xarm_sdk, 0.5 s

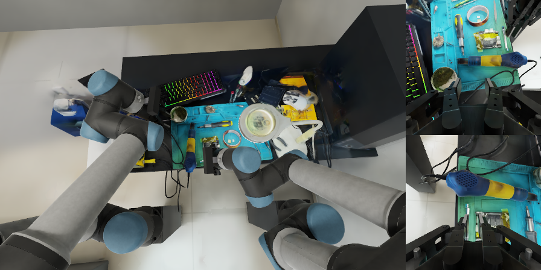R 252 35 73, 22 37 -90, 97 2 25, 16. L 392 198 176, -4 -46 -89, -100 8 0, 40. Camera 75 56 898, 32 0 -95, -5 -100 -2
right.set_servo_cartesian([252.4, 35.2, 72.8, 164.6, -20.8, 97.0])
right.set_gripper_position(163)
left.set_servo_cartesian([392.3, 198.4, 176.2, -179.9, -27.4, -94.7])
left.set_gripper_position(398)

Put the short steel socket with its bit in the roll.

right.set_servo_cartesian([352.1, 52.3, 186.1, 171.8, -19.2, 92.9])
left.set_servo_cartesian([392.4, 198.6, 176.3, -179.9, -27.4, -94.7])
